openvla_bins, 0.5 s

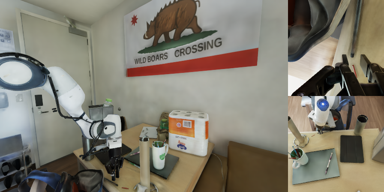R -161 454 651, 7 98 -16, 48 11 87, 28. Camera 568, -2 -99 -11

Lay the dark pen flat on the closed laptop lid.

129 141 132 128 127 128 80
